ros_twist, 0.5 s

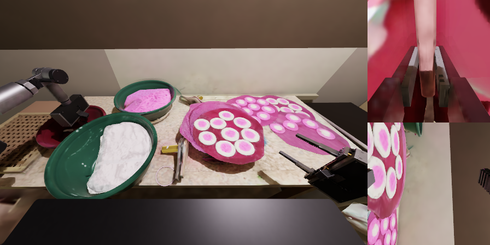R 371 -366 192, 78 62 -3, 2 1 100, 91. L 602 550 31, 0 -1 -100, -100 -1 0, 14. Base. Head 0 45. Camera 143 -1 537, 70 0 -71, 0 -100 0

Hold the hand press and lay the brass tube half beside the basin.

right_twist: {linear: {x: 0.000, y: 0.000, z: 0.000}, angular: {x: 0.00, y: 0.00, z: 0.00}}
right_gripper: {position: 0.092}
left_twist: {linear: {x: -0.002, y: 0.000, z: -0.011}, angular: {x: 0.00, y: 0.00, z: -0.01}}
left_gripper: {position: 0.030}
cmd_vel: {linear: {x: 0.000, y: 0.000}, angular: {z: 0.000}}
head: {pan: 0.00, tilt: 0.00}
